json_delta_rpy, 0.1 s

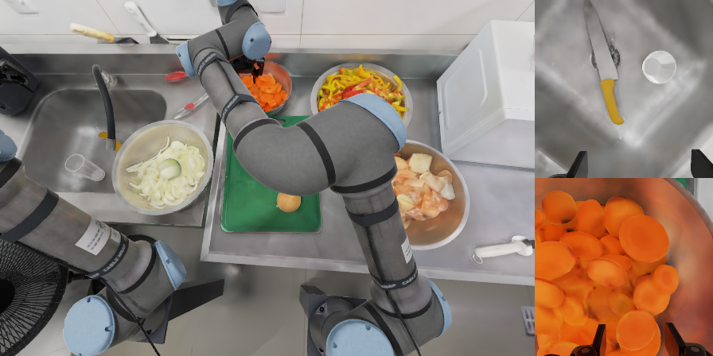R 767 42 285, 0 0 -100, 0 100 0, 53. L 573 712 408, 0 0 -100, -67 74 0, 88. Camera 152 -118 1020, 32 7 -94, 8 -100 -5

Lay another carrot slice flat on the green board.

{"right": {"position": {"x": 0.8, "y": 0.5, "z": -1.6}}}
